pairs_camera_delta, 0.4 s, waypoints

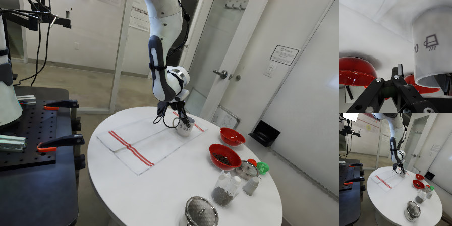R 102 58 905, 46 78 41, -4 -45 89, 51. Camera 494, 28 -86 -42

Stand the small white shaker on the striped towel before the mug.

position x=+1 y=-4 z=-3 rotation rx=+0.3 ry=+0.1 rz=+0.0 grip=-1
